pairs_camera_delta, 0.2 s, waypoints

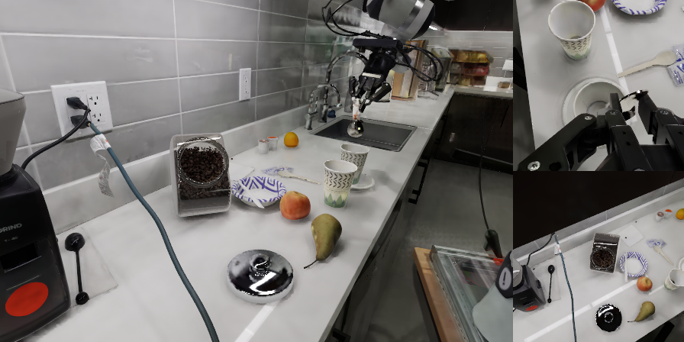R 310 -195 921, -46 89 -4, -68 -32 65, 24. Camera 413, 3 -92 -40

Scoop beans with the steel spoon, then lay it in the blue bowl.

position x=-3 y=+7 z=+5 rotation rx=+10.6 ry=+6.8 rz=-11.0 grip=-24
